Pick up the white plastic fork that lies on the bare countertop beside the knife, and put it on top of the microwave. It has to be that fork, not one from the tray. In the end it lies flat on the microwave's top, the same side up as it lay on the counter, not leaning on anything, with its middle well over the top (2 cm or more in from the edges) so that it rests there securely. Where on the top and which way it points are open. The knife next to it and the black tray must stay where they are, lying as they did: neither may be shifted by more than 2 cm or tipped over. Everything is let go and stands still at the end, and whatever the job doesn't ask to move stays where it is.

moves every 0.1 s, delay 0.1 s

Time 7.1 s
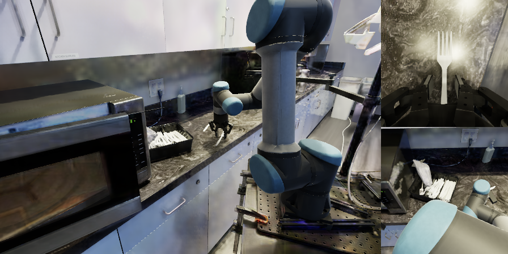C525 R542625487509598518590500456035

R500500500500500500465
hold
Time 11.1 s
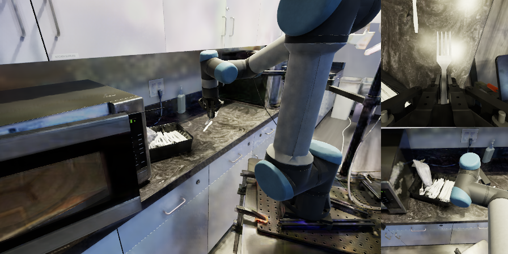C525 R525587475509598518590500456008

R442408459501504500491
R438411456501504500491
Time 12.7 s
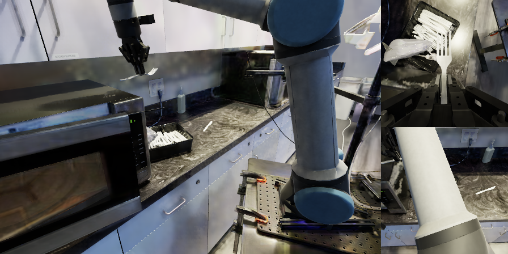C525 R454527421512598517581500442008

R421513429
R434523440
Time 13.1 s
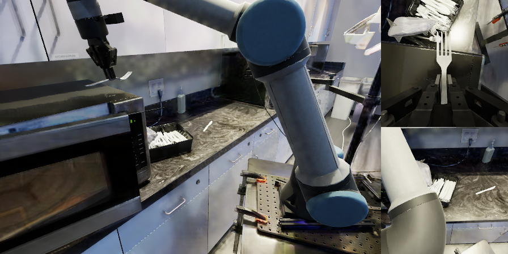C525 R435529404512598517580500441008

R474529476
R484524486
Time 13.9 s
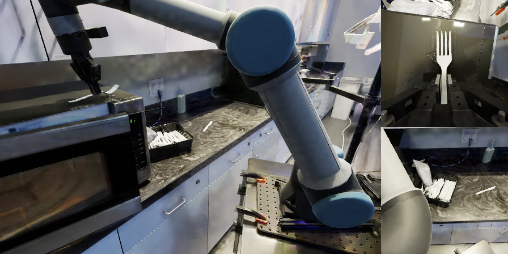C525 R427538396512598517580500441008

R498503501
R499502501
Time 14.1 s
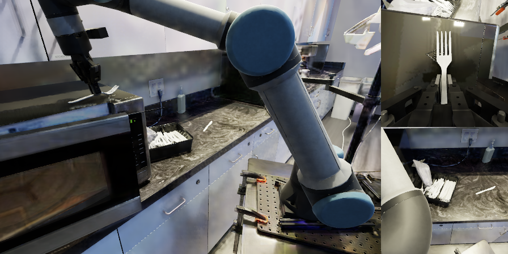C525 R427538396512598517580500441008

hold
hold
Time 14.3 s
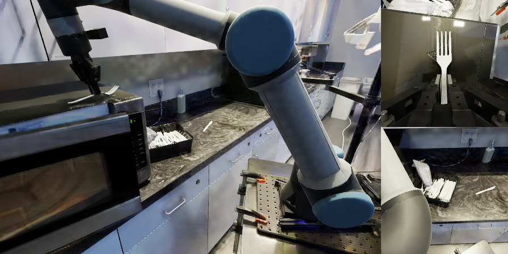C525 R427538396512598517580500441008

hold
R500500500500500500536
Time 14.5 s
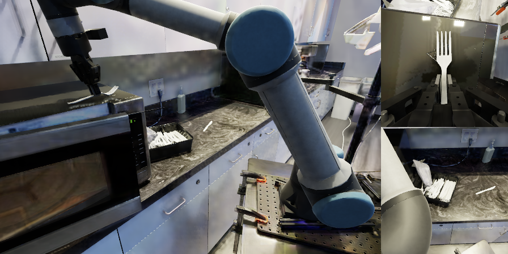C525 R427539396512598517580500441008

R500499500500500500536
R500499500500501500536
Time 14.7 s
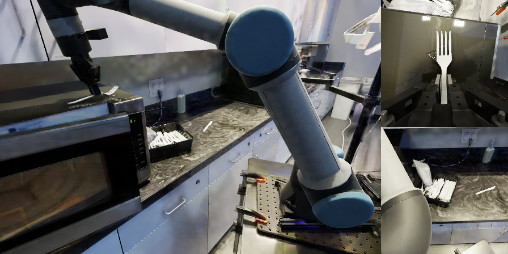C525 R427539396512598517580500441008

R500499500500501500536
R501493500500500500533
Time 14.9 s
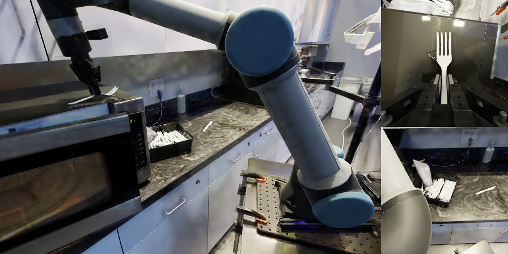C525 R427539396512598516580500441020

R501486499500500500517
R505473496
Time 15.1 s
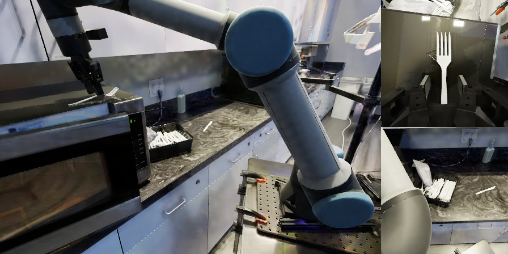C525 R427538396512598516580500440044

R508461492
R516455485
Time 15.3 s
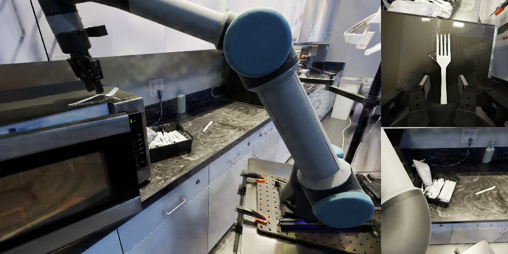C525 R427536396513598516580500440045

R523453478
R526460475
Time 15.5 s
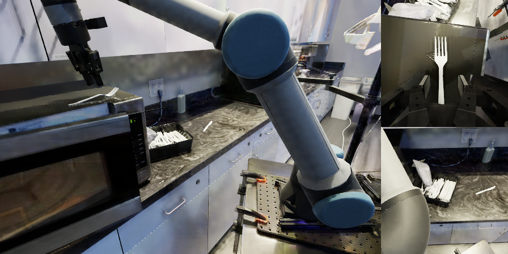C525 R428531395513598516580500440045

R527467474
R521476480
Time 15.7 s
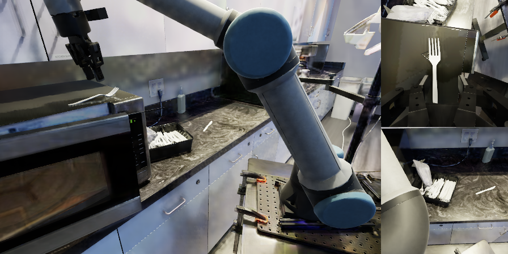C525 R431526392513598516580499440045

R515483486
R509490492
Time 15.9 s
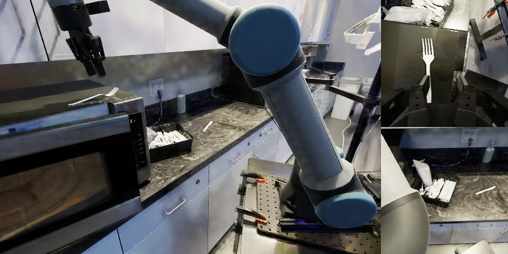C525 R434523389513598516580499440045

R505493495
R503496497
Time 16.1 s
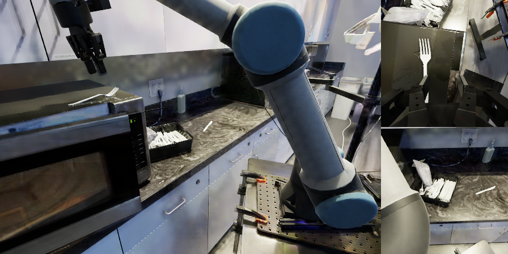C525 R435522388513598516580500440045

R501498499
hold
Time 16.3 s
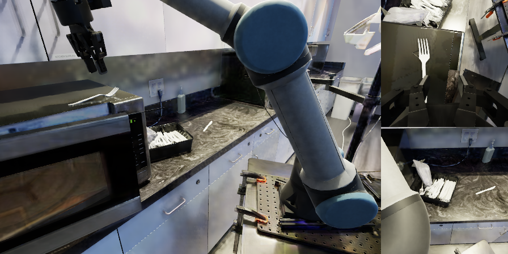C525 R436521388513598516580500440045

hold
R499501502
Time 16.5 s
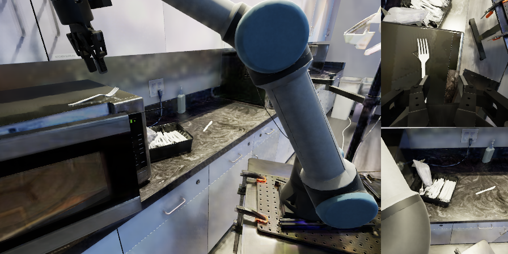C525 R436521387512598516580500440045

R499501501
R499501501
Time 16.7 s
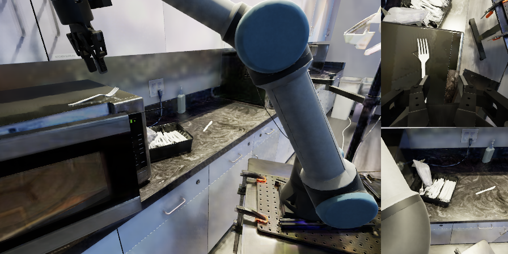C525 R436521387512598516580500440045

R499501501
R499501501
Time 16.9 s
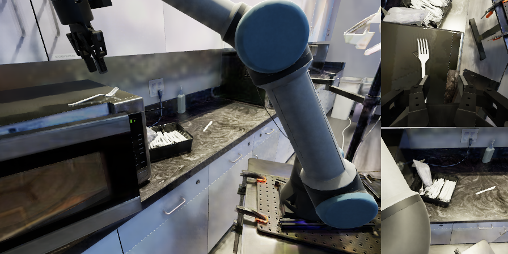C525 R436521387512598516580500440045

R499501501
R499501501
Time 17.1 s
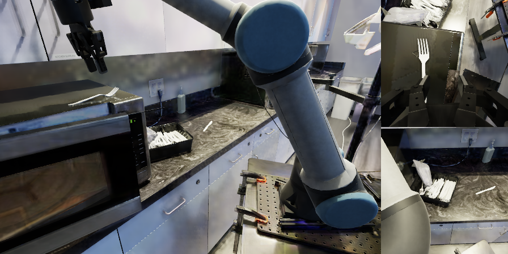C525 R436521387512598517580500440045

hold
hold
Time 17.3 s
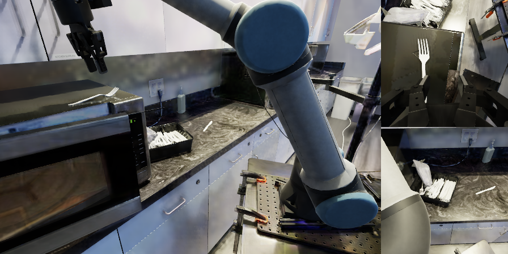C525 R436521388512598516580500440045

hold
hold
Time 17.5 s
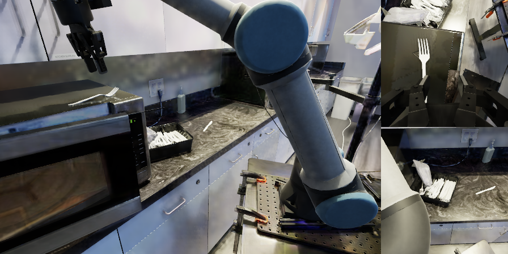C525 R436521388512598516580500440045

hold
hold
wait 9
done
